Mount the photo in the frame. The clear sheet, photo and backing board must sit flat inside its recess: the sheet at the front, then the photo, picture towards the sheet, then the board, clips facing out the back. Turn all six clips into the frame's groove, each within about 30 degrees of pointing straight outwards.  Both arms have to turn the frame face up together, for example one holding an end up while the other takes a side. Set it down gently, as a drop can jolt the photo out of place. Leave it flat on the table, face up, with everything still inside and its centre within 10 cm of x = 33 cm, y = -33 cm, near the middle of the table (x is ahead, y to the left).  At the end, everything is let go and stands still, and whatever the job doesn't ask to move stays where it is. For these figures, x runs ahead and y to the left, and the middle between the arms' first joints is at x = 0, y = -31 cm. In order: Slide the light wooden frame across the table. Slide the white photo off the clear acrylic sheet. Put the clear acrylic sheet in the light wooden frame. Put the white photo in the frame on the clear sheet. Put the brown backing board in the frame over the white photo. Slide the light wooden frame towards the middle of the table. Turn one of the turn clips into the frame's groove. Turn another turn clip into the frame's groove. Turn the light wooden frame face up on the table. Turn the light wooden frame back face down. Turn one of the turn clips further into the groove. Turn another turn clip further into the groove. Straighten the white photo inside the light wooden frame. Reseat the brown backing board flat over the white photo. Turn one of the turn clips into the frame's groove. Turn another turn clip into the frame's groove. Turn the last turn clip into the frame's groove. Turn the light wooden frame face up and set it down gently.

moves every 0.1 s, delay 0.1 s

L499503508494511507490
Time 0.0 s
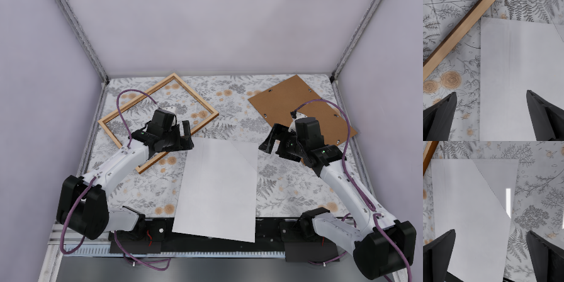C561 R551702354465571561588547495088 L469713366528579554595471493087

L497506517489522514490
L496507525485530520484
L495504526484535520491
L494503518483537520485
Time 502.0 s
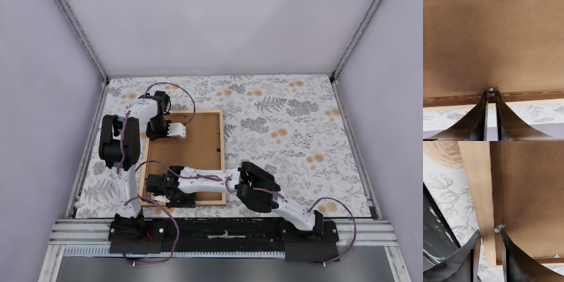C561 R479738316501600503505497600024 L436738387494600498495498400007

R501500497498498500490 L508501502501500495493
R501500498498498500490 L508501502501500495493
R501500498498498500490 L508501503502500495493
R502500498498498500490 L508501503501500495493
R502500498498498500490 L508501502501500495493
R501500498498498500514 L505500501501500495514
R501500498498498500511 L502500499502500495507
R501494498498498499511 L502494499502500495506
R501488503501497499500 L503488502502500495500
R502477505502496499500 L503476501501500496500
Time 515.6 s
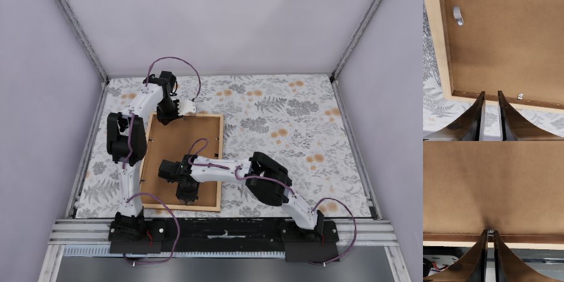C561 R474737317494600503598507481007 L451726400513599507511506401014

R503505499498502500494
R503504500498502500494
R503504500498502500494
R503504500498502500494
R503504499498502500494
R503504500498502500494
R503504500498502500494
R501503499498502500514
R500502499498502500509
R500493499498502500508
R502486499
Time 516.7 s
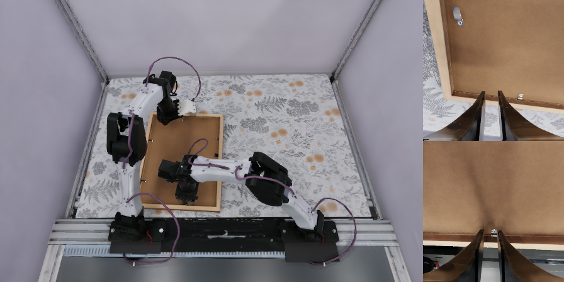C561 R473737317492600503598508480017 L451726400513599507511506401014

R502472499
R502460499
R502460499
R502464500
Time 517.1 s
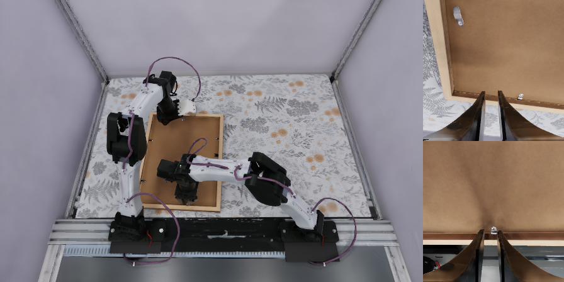C561 R473735317495600502598505480016 L451726400513599507511506401014

R502471500
R500474502499501503500
R498474503500501504500
R496474503500501505500
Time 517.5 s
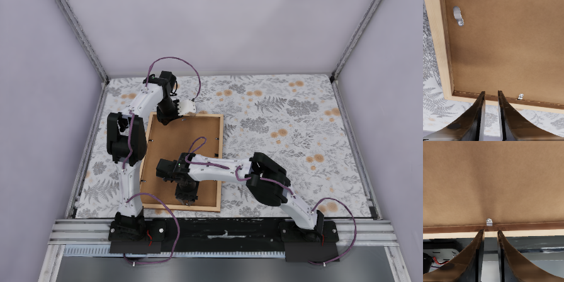C561 R475733316498600500598502480016 L451726400513599507511506401014

R498475502503487506500
R502477500505472507500
R505479498507459508500
R507483496509451508500
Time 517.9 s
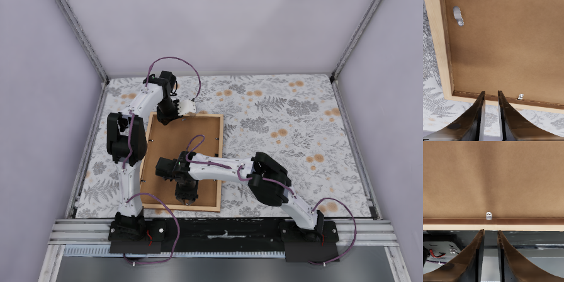C561 R475729315494600501600506501016 L451726400513599507511506401014

R508488494510447507506
R508493494511445507506
R507494496512444507507
R507493498512444508500
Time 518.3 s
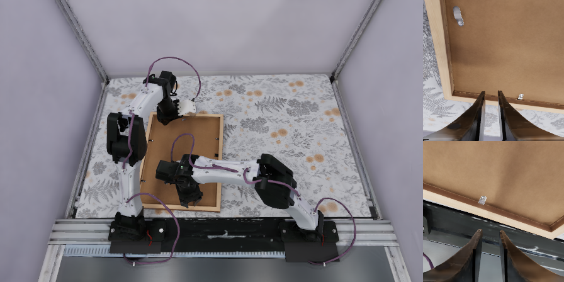C561 R478729312491600503590508542022 L451726400513599507511506401014

R505491499512444508505 L515500510502498496500
R504491500512444509500 L530499520503496492500
R503491499512444509505 L543499530504494488500
R504493498511444509500 L554502531502493485500
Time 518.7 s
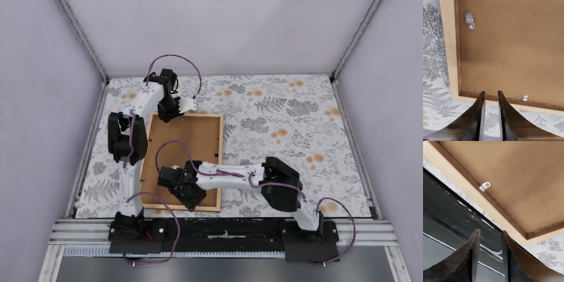C561 R482728310485599504553505585028 L458724408517598513513511401014

R501498498510448509500 L547514522497493487500
R499504498509452509500 L537523514493493490500
R496504500507466508500 L521521502491494493500
R494501501505478507500 L511516495492495496500
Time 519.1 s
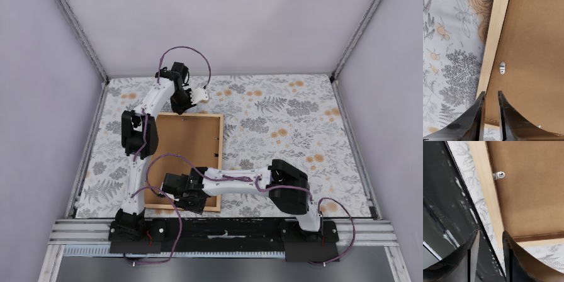C561 R485730309481598502516501599029 L468729414524596512517508402014

R491496503503487507500 L505507491494496497500
R491494503502492507500 L505499494497497497500
R493494501501495507500 L505499496498498497500
R493494501501497506500 L505499496498498497500
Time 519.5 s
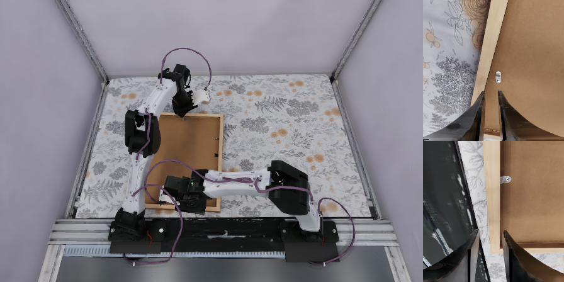C561 R484730310479598502509500600029 L468730413525596510519505402014

R495494501501498505500 L504499496498499498500
R495495501501499504500 L503499497
R498499500 L502499499
L502499500
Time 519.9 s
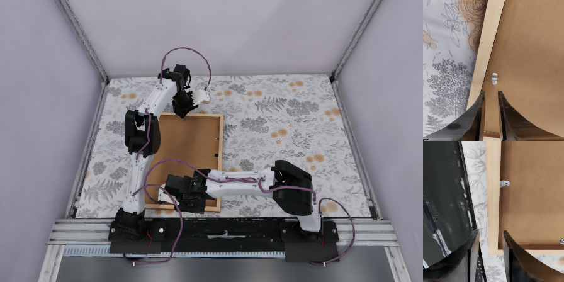C561 R482729310474597503507499600029 L469730412526596509520503402014

R501502500 L501499501
hold
hold
hold
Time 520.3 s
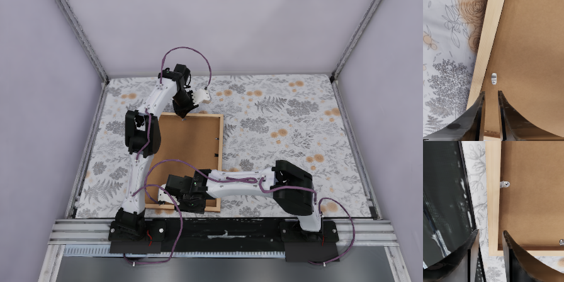C561 R482729310474597503507499600029 L469730412527596509520504402014

hold
R501505501 L500504500499500500500
R501509503 L500508500498500501500
R501509503 L500508500
R501508503 L500508500
R501506503 L499507498
R501506503 L499504499
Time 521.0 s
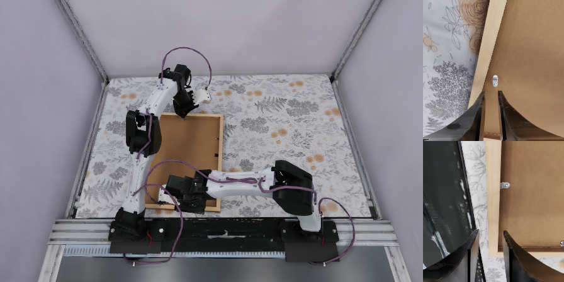C561 R482730310474596503507499600029 L469731413526596508520503402014

R501514503 L500511499
R501522503 L500518499497500501500
R501527503 L500523500
R501529503 L499528500
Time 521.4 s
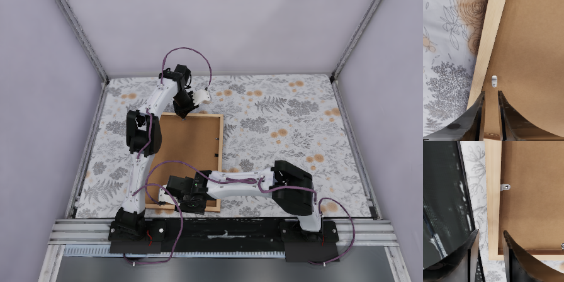C561 R483732310473596503507499600029 L469733412526596507520501402014

R500524503 L500522501
R501519503 L500513502
R501514503 L500509502
R501512503 L499508500
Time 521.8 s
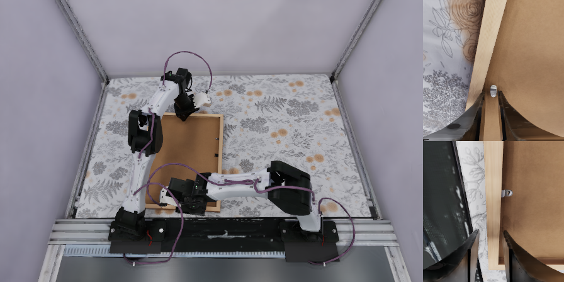C561 R482735310472596503507499600029 L469736412526597506520500402014

R502512503 L499508500
R503512503499500497500 L499508500
R503511502499500497500 L499507500
R503507501 L499507500
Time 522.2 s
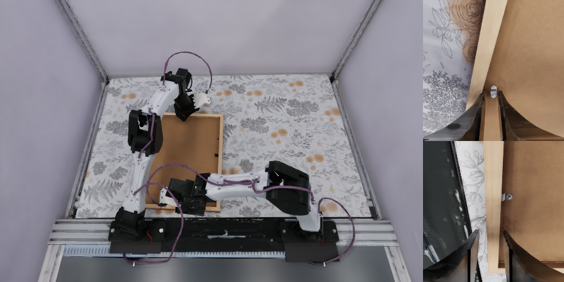C561 R482737310474596502507499600029 L469737412526597505520500402014

R502504501 L500506500
R502504501 L499506500
R502504501 L499506500
R502504501 L499506500
R502504501 L499506500
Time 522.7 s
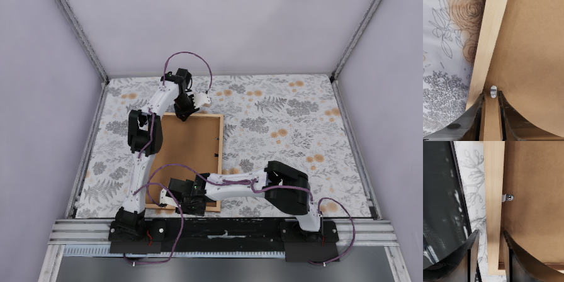C561 R482737310473596502507500600029 L469737412526596506520501402014

R502504501 L499506500
R502504501 L499506500
R502504501 L499506500
R502504501 L499506500
R502504501 L499506500
R502503501500500498487 L499506500500500500495
R502503501500500498487 L499506499500500500495
R502503500500500499474 L499506500500500500487
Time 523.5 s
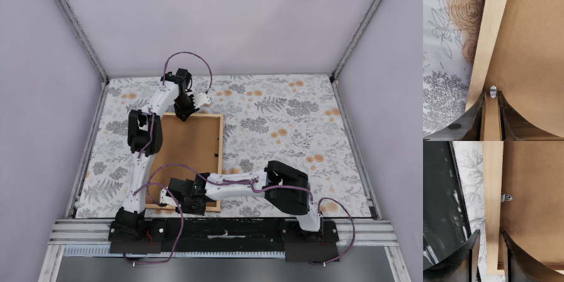C561 R482737311473596502507500600019 L469737412526596505520500402009

R502503498500500498482 L499506501501500501492
R502503499501500498486 L499506501500500501493
R502503499500500498486 L499506501500500501493
R502503500500501498486 L498506503500487500493
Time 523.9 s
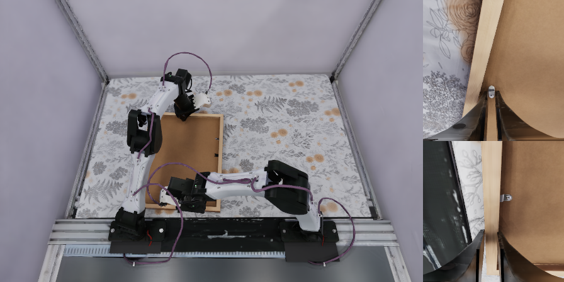C561 R482737310473596501507501600015 L469737412526596506520500402007

R502503500 L497506505500474500493
R502503500 L496506507499462500493
R502503500 L495505508499455499493
R502503500 L494505508499451499493
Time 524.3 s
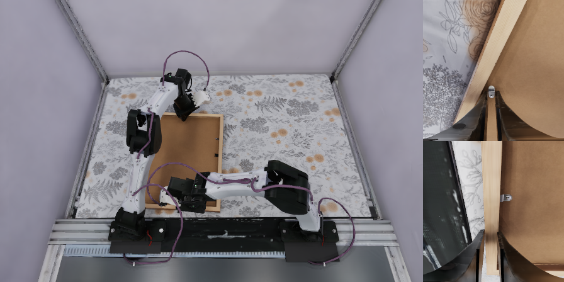C561 R482737310473596501507501600015 L469737413524596512544500410007

R502503500 L493505507499450499493
R502503499 L493505507499449499493
R502503499 L493505506499449499493
R502503499 L492506505500447499493
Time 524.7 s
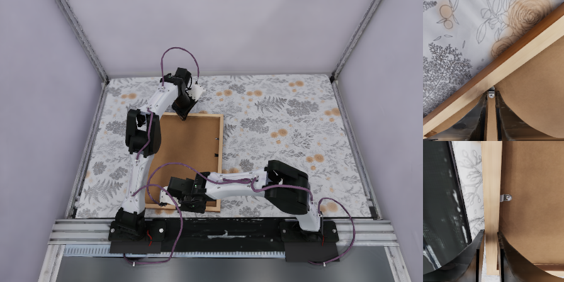C561 R482737310473596501507501600015 L468736414517596521577500436007

R502503500 L491507504500446499493
R502503500 L490507504500444498494
R502503500 L490507503499444498494
R502503500 L492507502499458499493
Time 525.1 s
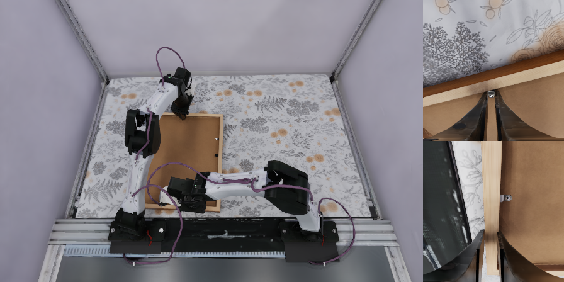C561 R482737310473596501507501600015 L466737415507596527597500476007

R502503499 L494506501499472499493
R502503499 L495506501499484500493
R502503500 L496506501499490500493
R502503500 L497506501499494500493
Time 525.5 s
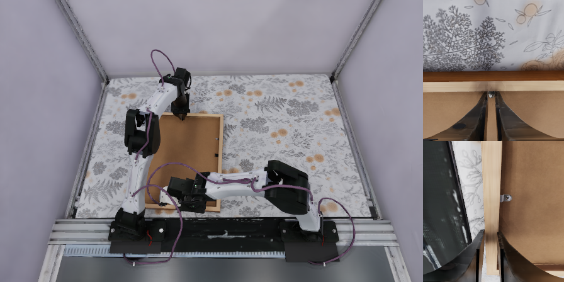C561 R482737310473596501507501600015 L465737415502596528600499497007

R502503500 L497506501499495500493
R502503500 L497506501499497500493
R502503500 L497505501
R502503499 L498505501
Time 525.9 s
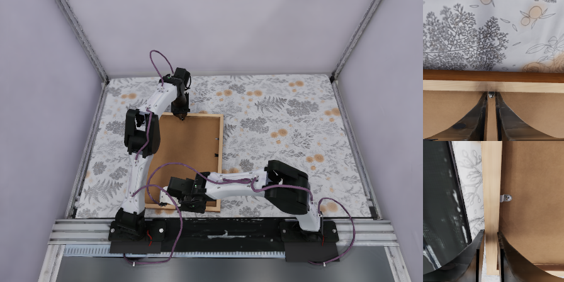C561 R482737310473596501507501600015 L465737415501596528600499501007

R502503499 L498505501
R502503499 L498505501
R502503500 L498505500
R502503500 L498505501
R502503500 L498505500
R502503500 L498505501
R502503500 L498505501
R506502504501499498490 L497505503499499501493
R509502508501497498490 L495504507500498501493
R513502511501496498490 L494504509500496501493
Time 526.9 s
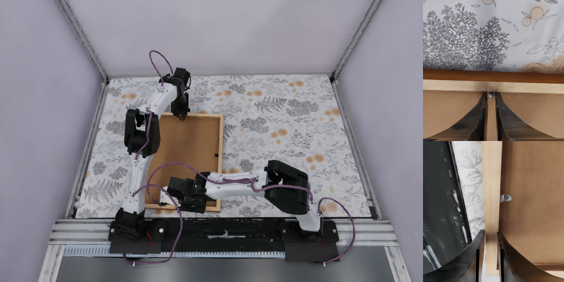C561 R482737311473596501506501600015 L465737415501596527600499502007

R516502514501494498490 L493504512500495501493
R520502517501493498490 L492504513500494501493
R522502517501492498490 L491504513500494501493
R500500500500500500490 L500500500500500500493
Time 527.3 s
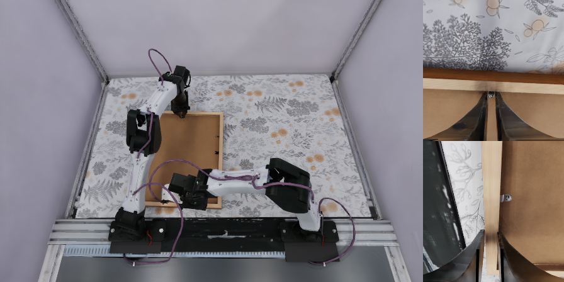C561 R483737314473596501505501600016 L464737418500596527600498506007

R500500500 L500500500500500500493
R498500497
hold
hold
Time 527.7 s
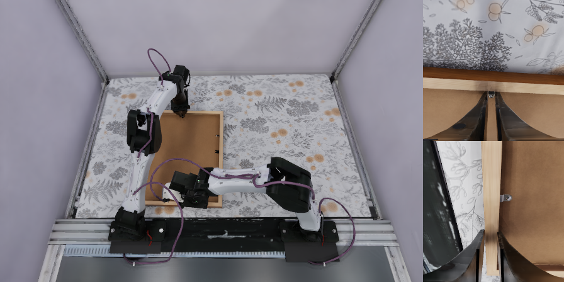C561 R484737314473596501505501600016 L464737418500596528600498507007

L504499496
L508497493
L508496493500501500514
L505495494500500500508
L505496494499501501507
L503496494
L502488494501501501500
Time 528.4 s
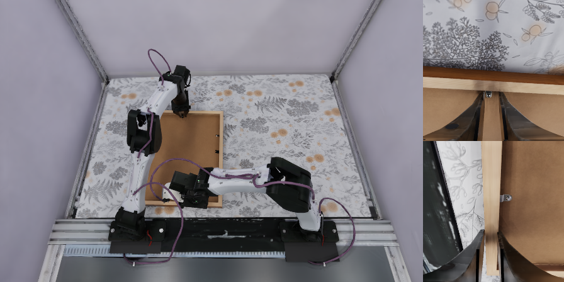C561 R484737314473596501505501600015 L465737418501596528600497508016

L502481494503502500500
L501469494506502500500
L502456494508502499500
L502456496507502499500
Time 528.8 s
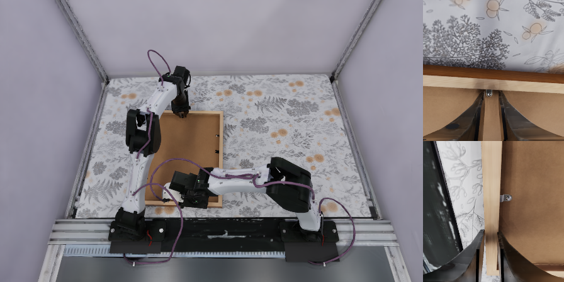C561 R484737314473596501505501600015 L465737416501596528600497508015

L502457501508501499500
L492456490507503495505
L482455475506505492505
L470449458505507488511
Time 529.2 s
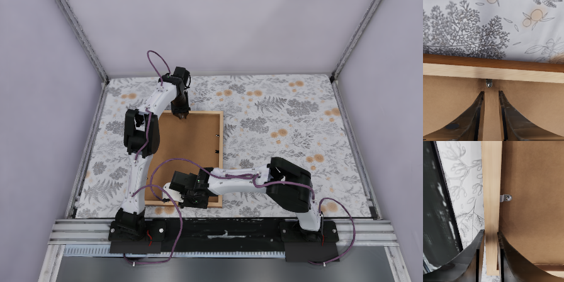C561 R484737314473596501505501600015 L463735407504597523600494508020

L462440457507509484508
L458440459509510482513
L460447457509511481508
L466458454508512481510
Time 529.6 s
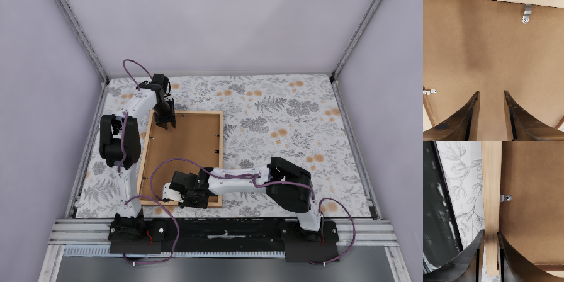C561 R484737314473596501505501600015 L450726393517596522598481508033

L472466452507513481506
L476470454508513481508
L478472455508512481505
L480475455509511482506
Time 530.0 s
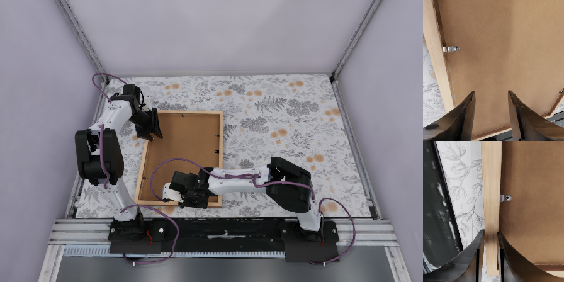C561 R484737314473596501505501600015 L438722376536591520592462505042

L482477455508510482500
L484480454508509483505
L486481454507508483500
L486483453507508483505
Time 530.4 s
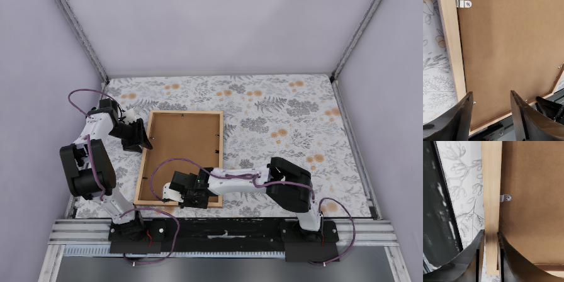C561 R484737314473596501505501600015 L431721364548585521587450504047

L487483452508508482500
L487484452508508482500
L488484451508507482500
L489483451508507483505
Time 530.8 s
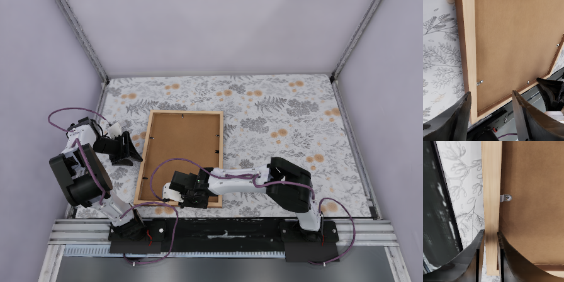C561 R484737314473596501505501600015 L423722351560577522578438505050

L489484451508507482505
L497485464507508486500
L505486478506508489500
L511485490506508493500
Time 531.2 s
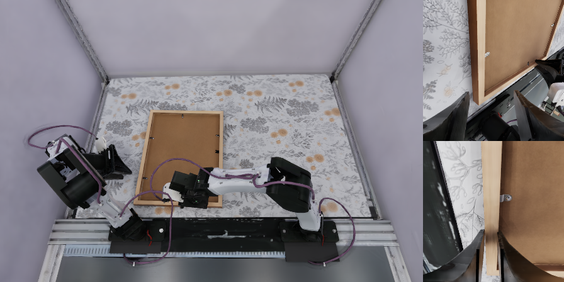C561 R484737314473596501505501600015 L417721340568569523571429503054

L512485495505506495500
L510485497504504496500
L510486498504503496500
L508487498503502496500
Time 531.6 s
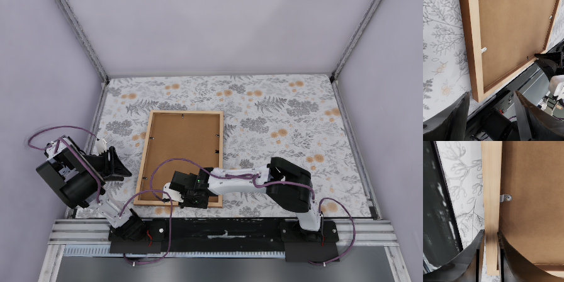C561 R484737314473596501505501600015 L419720339571567522569428498054

L506489499503501497500
L503491500
L501494501
L499497501
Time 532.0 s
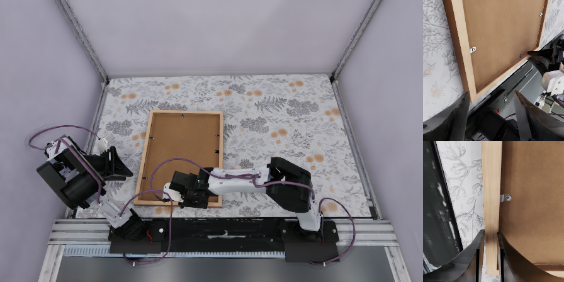C561 R484737314473596501505501600015 L421718338574564522566425496054

L497500501
L497501501
L497501502
L498501502
L497501502
L497501501
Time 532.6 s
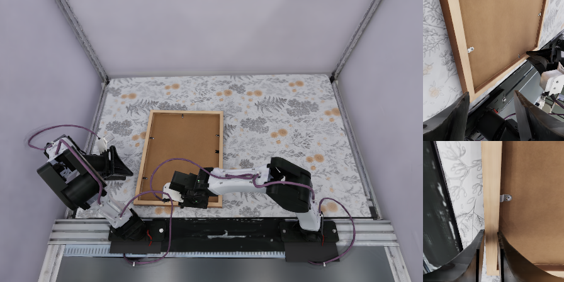C561 R484737314473596501505501600015 L421717338573564523566425496054

L498502501
L499502500
L499502500
L499502500
R499489499497500500490 L499502500
R499477500494500500490 L499502500
R499466501491500500490 L499502500
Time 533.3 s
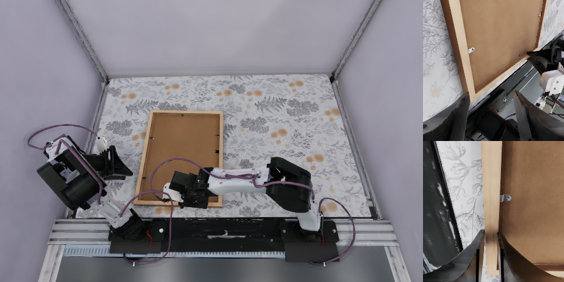C561 R484737314473596500505501600016 L421717339573564523567426495054

R499455500488500501490 L499502500
R498446500487500503490
R498443499487500503490
R499454496490500503490
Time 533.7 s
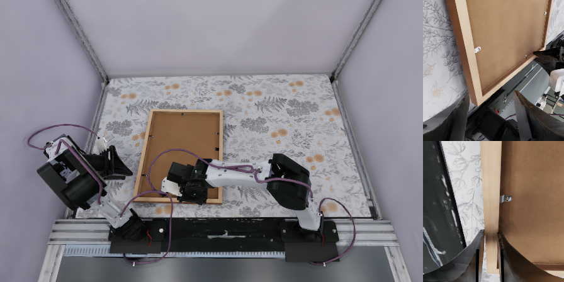C561 R484729316475597492505510599016 L421717339573564523567426495054

R499465494492500503490
R500476493495500503490
R498478494496500504490
R498478494496500504490 L501508501498499497500
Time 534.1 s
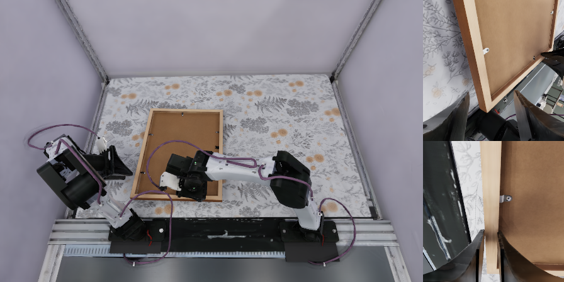C561 R484725317475596489505513599016 L421717339573564523567426495054

R498478493496500504490 L501515504497498493500
R497479493497500504490 L501514503497498493500
R498482493497500504490 L506513504498498493500
R498485495498500504490 L509509505501498494500
